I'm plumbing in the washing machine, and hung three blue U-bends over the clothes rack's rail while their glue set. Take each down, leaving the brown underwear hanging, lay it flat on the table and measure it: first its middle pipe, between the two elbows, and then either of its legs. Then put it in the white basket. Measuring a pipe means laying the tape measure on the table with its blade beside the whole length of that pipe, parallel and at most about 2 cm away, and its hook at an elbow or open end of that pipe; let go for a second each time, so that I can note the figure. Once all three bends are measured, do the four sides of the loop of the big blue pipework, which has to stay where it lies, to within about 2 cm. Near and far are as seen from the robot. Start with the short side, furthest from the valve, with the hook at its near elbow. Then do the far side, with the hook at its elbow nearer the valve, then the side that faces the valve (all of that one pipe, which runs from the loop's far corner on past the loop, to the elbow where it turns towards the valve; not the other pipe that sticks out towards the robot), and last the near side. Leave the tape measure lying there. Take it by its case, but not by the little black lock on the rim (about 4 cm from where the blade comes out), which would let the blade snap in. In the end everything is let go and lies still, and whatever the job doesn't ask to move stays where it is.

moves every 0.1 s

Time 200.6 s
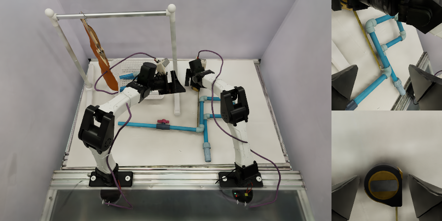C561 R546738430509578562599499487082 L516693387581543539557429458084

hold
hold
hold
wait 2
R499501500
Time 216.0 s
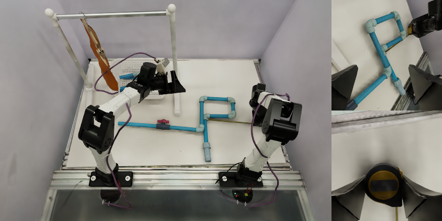C561 R632738365564576491488498401055 L516693387581543539557429458084

R501495500
R501495501
R501495500
R501495500
R501495501
R501495502
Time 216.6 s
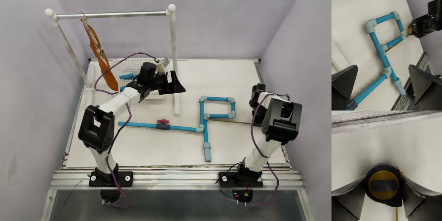C561 R632738365563577490487498401055 L516693387581543539557429458084

R501495503
R501495503
R502496504
R502497504
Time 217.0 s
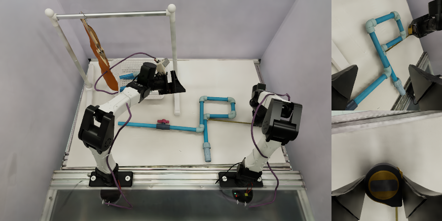C561 R632737365563577490487498401055 L516693387581543539557429458084

R501498504
R500499503
hold
hold
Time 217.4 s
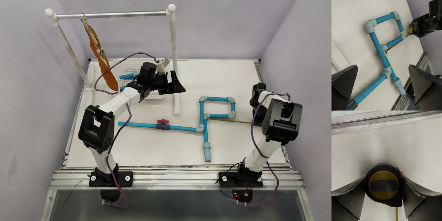C561 R632737365564577490487498401055 L516693387581543539557429458084

hold
R501502501
R502503500
R501503500500499500528
R501503499499499500528
R500503500500499500526
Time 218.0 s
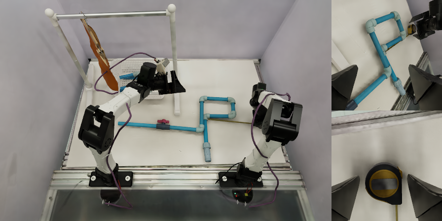C561 R632737365564577490487499401081 L516693387581543539557429458084

R500504499
R500504500
R500504499
R499504498
